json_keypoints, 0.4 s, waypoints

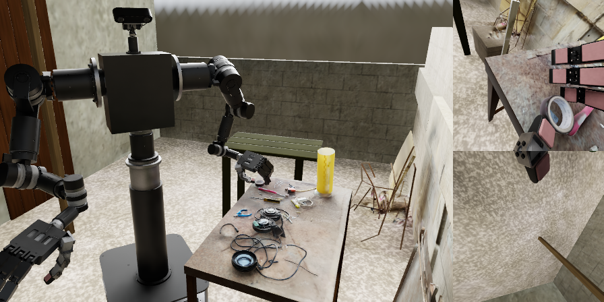R 624 -490 145, 77 13 -62, 14 -99 -4, 117, tips -37 84 167, 68 210 227, 66 239 203, 64 257 170. L 65 675 29, 61 -26 -75, -45 -89 -6, 45, tips -22 -98 157, -18 -158 170, -37 -163 134, -36 -181 106. Base. Camera 1668 -321 906, -85 41 -34, 44 90 0
{"right": {"points": [531.8, -506.1, 219.7, 614.9, -422.4, 147.6, 633.9, -557.9, 142.3], "thumb": [-37.4, 84.4, 167.0], "index": [68.2, 210.3, 226.9], "middle": [65.9, 238.7, 202.6], "ring": [64.4, 257.3, 169.9]}, "left": {"points": [-8.2, 706.4, 119.3, 50.1, 646.1, 27.5, 79.5, 704.0, 31.3], "thumb": [-22.4, -98.0, 157.2], "index": [-17.7, -158.0, 169.8], "middle": [-37.1, -162.8, 133.8], "ring": [-35.8, -180.8, 106.5]}, "base": [0.0, 0.0, 0.000]}

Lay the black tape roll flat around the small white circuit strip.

{"right": {"points": [532.0, -505.9, 219.5, 615.0, -422.2, 147.4, 634.1, -557.7, 142.1], "thumb": [-37.4, 84.5, 166.8], "index": [67.9, 210.3, 226.9], "middle": [65.1, 238.6, 202.6], "ring": [63.6, 257.1, 169.8]}, "left": {"points": [-7.6, 706.3, 112.6, 50.1, 646.4, 20.3, 79.2, 703.7, 23.8], "thumb": [-22.2, -98.0, 157.2], "index": [-18.4, -158.0, 169.9], "middle": [-37.0, -162.9, 133.9], "ring": [-35.9, -180.6, 106.3]}}
